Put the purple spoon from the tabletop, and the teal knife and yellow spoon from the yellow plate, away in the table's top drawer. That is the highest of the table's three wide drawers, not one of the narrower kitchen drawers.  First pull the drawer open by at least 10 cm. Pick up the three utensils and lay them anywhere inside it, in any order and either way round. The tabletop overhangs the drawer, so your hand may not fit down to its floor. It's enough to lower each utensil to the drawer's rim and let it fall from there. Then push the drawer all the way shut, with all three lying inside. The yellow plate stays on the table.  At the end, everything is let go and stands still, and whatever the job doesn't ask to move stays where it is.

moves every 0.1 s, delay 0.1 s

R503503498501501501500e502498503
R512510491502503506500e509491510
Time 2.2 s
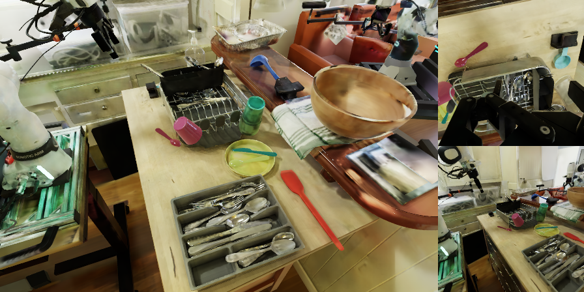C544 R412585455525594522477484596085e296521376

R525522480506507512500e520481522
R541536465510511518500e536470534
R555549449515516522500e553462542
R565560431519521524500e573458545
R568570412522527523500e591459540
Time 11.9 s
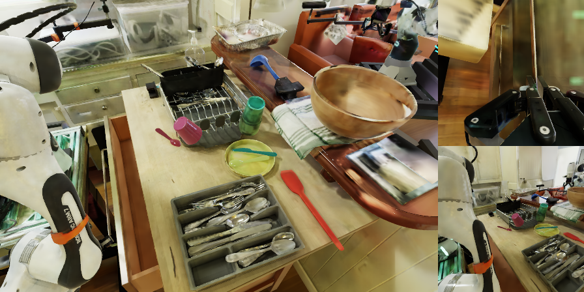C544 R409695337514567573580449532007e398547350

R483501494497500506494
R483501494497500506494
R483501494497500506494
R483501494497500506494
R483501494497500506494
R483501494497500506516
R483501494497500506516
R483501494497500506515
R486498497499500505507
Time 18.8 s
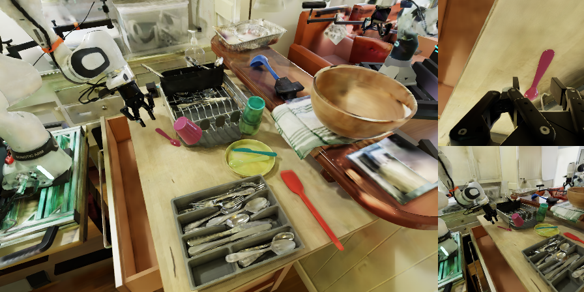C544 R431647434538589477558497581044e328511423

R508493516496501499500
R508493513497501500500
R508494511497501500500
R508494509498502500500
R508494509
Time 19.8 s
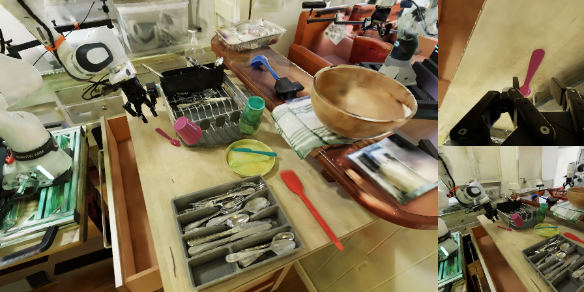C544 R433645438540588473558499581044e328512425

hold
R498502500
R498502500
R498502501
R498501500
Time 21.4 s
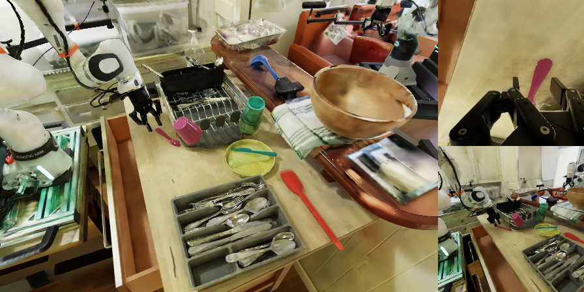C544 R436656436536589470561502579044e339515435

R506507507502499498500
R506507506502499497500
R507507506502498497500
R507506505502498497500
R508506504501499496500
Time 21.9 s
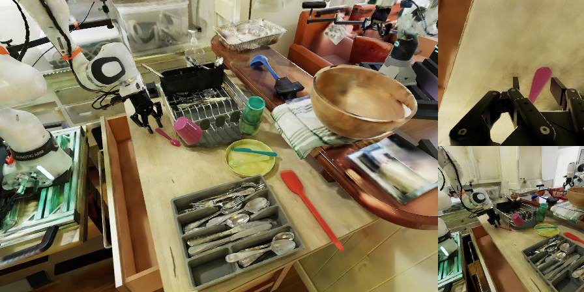C544 R435660436535589471561502579044e342516437

R508504504501499496500
R508503504501499496500
R509502504501499496500
R508502504501499496500
R509501504501499496500
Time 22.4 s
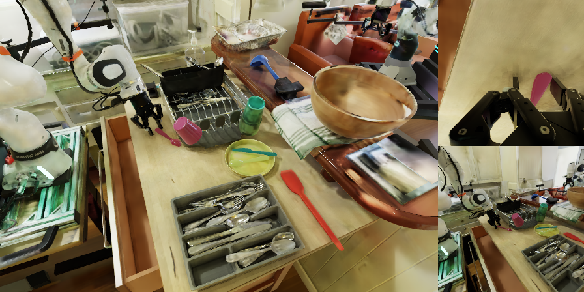C544 R435661436535589471561502579044e344517438

R508501504501499496500
R507501503501499496500
R507501503500499496500
R506501503500499497500
R506501503500499497500e501504506
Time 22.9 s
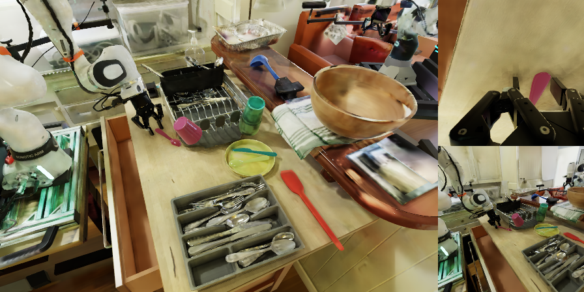C544 R436661437535589472561501579044e344517439

R505501502500498497500
R504501501
R500500500500500500500
hold
hold
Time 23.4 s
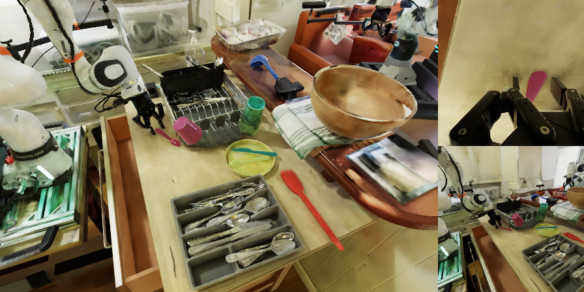C544 R437661437537588472560500580044e344518440

hold
R499500500500500500460
R499500500500500500460
R499500500500500500460
R496499499500500501467
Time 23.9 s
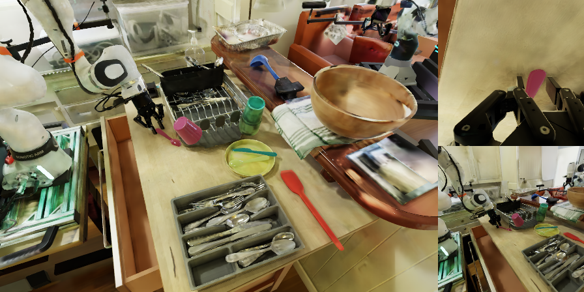C544 R438661437538588472560500580023e344518440

R500500500500500500500
R500500500500500500504
hold
hold
hold
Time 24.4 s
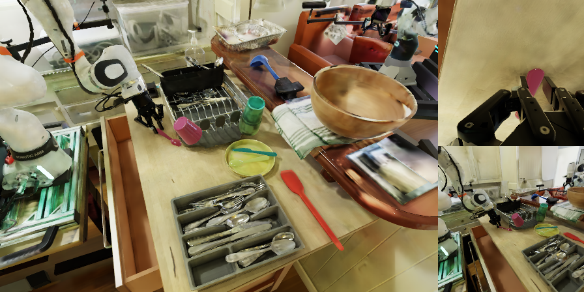C544 R438661437538588472560500580025e344518440

hold
R500500500500500500475
R500500500500500500475
R500500500500500500477
R500500500500500500479
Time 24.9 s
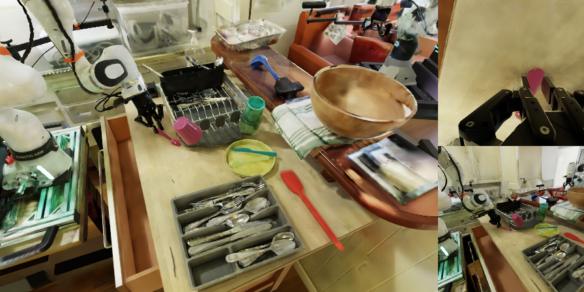C544 R438661437538588472560500580021e342518439

R500500500500500500479
R500500500500500500479
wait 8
R492488497
R484476494
R483465479505503502490
R481462466509505505490
R486472457513507509490
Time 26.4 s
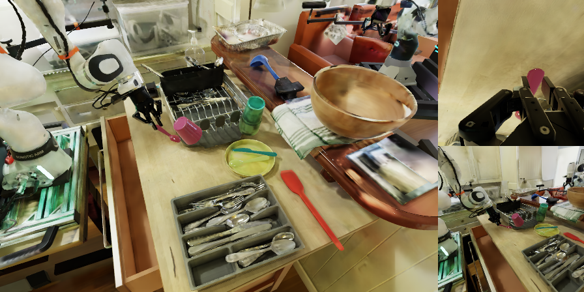C544 R439649433542587474563493577021e337514431

R490484451516508512490e506472432
R492493449517508513490
R489504465513505512490
R488507469513504511490
R487505469513504511490
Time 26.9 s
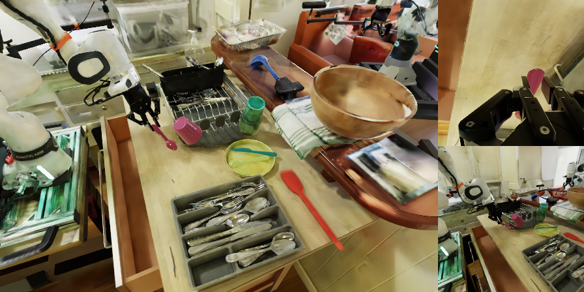C544 R441641418535593485571485569021e334507415

R488502463514505510490
R484502458513505510490
R480503457512504510490
R476503457512503510490
R475504469509501509490
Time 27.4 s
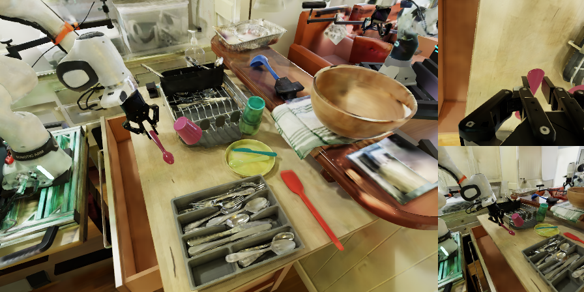C544 R442637401530595497578478559021e334505404

R471503471509501508490
R468502471510501508490
R465501466511502508490
R468503474509500507490
R468503474510500507490
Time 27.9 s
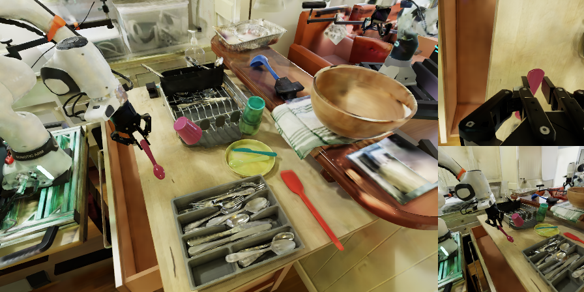C544 R438634385526596505582475551021e328506398

R468504472511501507490
R468504465513502508490
R472504473511501507490
R478505471511500506490e503499496
R482506470510500506490e512498495
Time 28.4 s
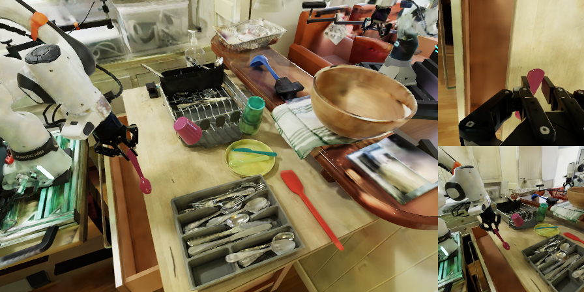C544 R432632372524596512585473544021e324506396

R484507464511500506490
R486509471509499506490
R490513469509499506490
R493517468509499507490
R494520463510499507490
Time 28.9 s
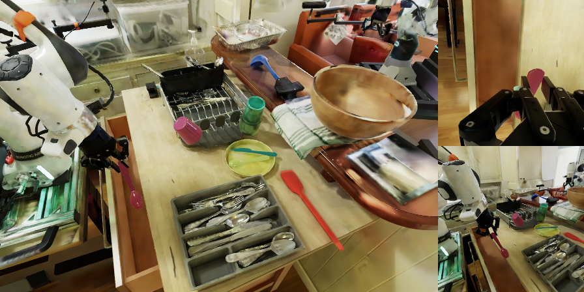C544 R430631359524596516587472540021e327506394

R494520470509499507490
R495530472509499506490
R495540475508499506490
R495544478508498506490
R494553485506498506490
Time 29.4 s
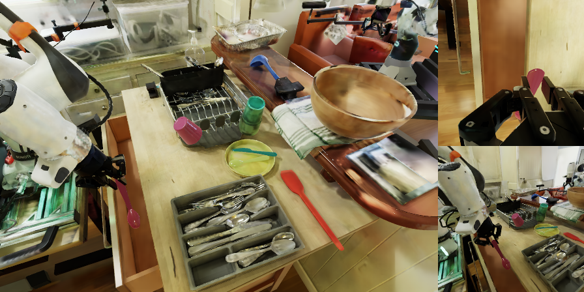C544 R431637346522595522589471536021e341505388

R495559492505497505490
R496559497503497504490
R495562498502497504490
R494563498501497504490
R493559498501498504490
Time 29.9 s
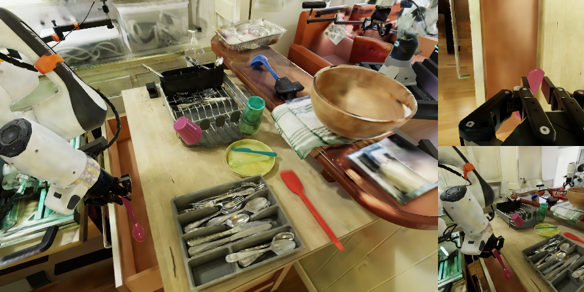C544 R432652346521594526589470535021e357507384

R492558497500498504490
R492555498500497503490
R492551498500497503490
R491543498500497503490
R491538497499498503490
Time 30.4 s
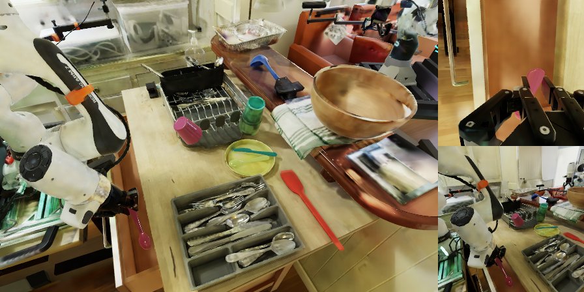C544 R433667346520594526589471536021e373512380

R490533496499498503490
R489528496
R488526497
R488524497
R488522497
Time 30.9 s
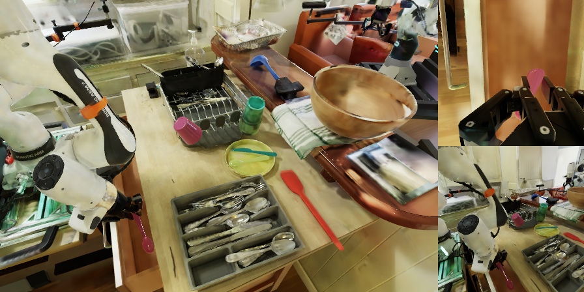C544 R434672346520595526589472536021e380515379

R487522497
R487523497
R487522497
R487520497
R486517497
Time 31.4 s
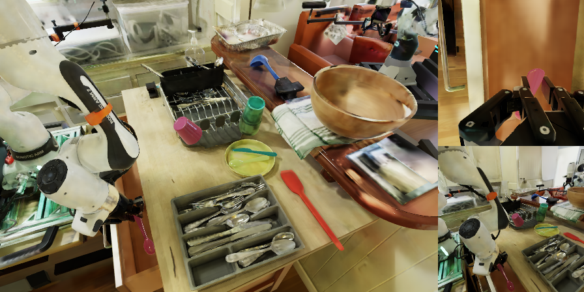C544 R434675346520595526589472536021e382517378

R486515497
R486514498
R486513498
R487512498
R490509499
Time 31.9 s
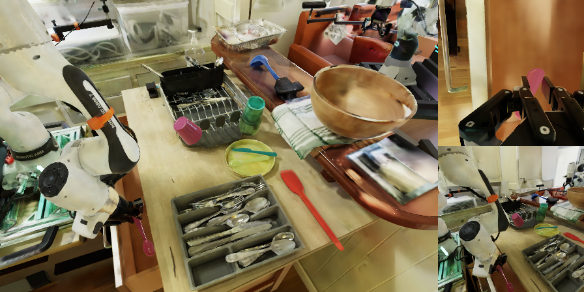C544 R431678346518595526589473537021e384519377

R495504499
hold
R501498499
R501497499
R501497499
R501497500
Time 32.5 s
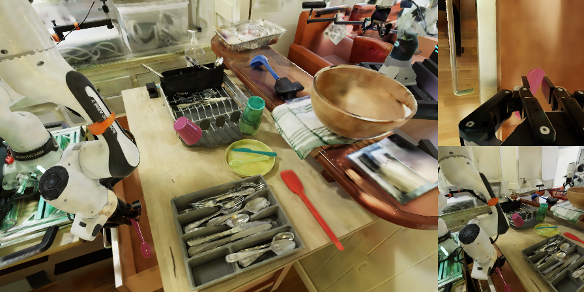C544 R430680345517595526589474538021e386520377

R501498501
R501498502
R501498502
R500498502
R500498502
R500498502
R499499502
R499499502
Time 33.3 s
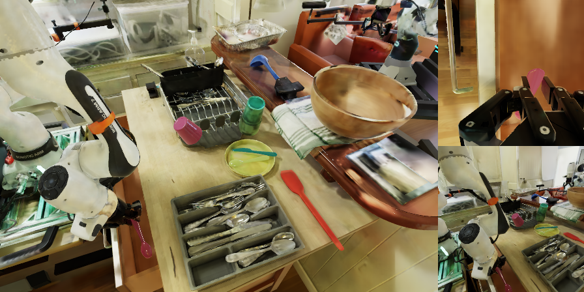C544 R431679345518595526589473538021e385519377

R498500502
R498500502
R498500502
R498500501
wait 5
R500500501501500500514
R500500501501500500509
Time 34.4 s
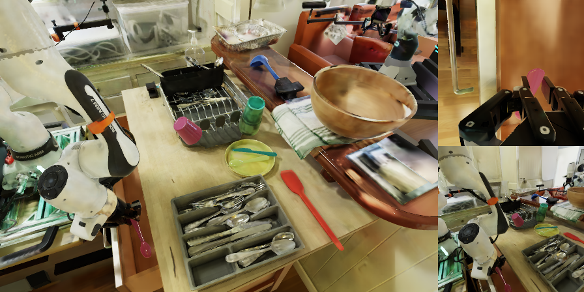C544 R430679345518595526589473538024e385519377

R500500501501500500509
hold
hold
hold
hold
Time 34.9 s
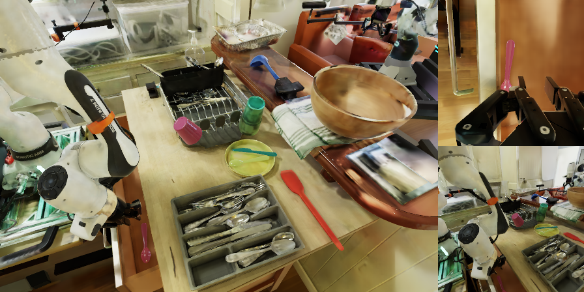C544 R430679346518595526589473538030e385519377

hold
hold
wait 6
R500486499
R500473499
R500451500
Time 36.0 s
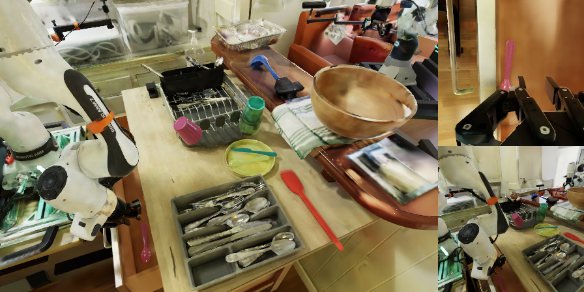C544 R431677345517595527588473538030e381517378

R498434503
R504424511
R511420518
R520435526499500498500
R527451529498498498500
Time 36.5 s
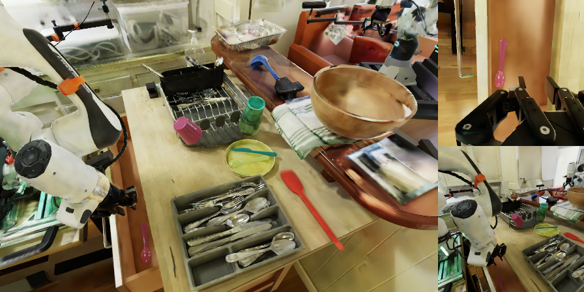C544 R434653345517595526588473539030e364509382

R531467530497497499500
R523483523498498501500
R527491522498498501500
R533493521498497501500
R542492523497496501500
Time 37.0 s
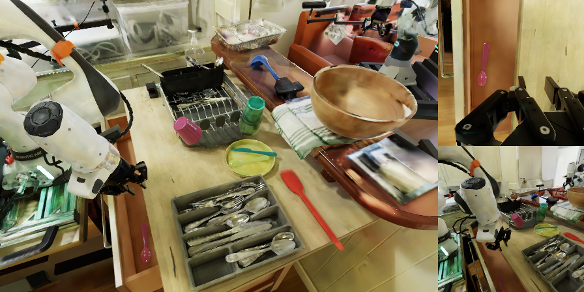C544 R443643354518595525586472542030e355506386

R537494518497497501500
R539498518496495502500
R542501518495493502500
R547502520495492502500
R540504517496494502500
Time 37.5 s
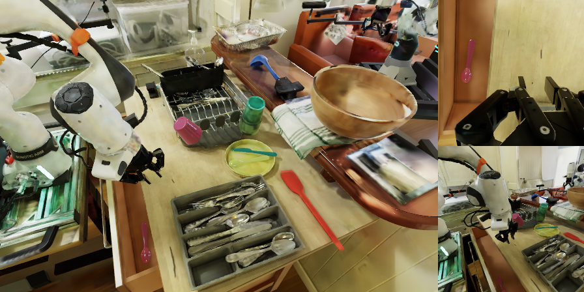C544 R455639361518596522582473550030e359507387

R542506518495493501500
R544508519495492501500
R549507521494490501500
R542508517495493501500
R543509518494492501500
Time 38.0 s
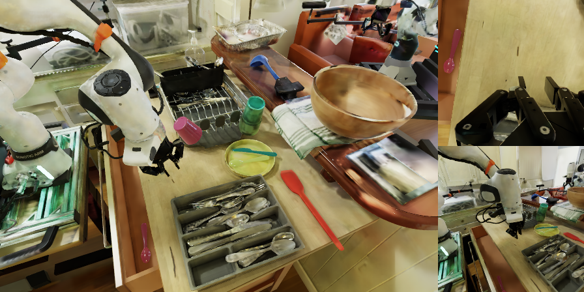C544 R468639367516597519576476560030e367509389

R545509520494492501500
R550508523494491500500
R543508520495493500500
R544509521495492500500
R545509522494491501500
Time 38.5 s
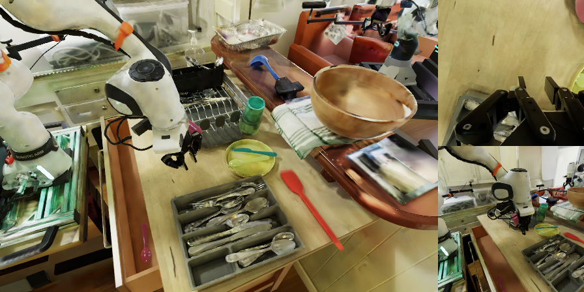C544 R481639374515598514569479570030e376512391

R550509525494490501500
R541509523496493501500
R543510525496493501500
R544510525495492501500
R549509528494490501500
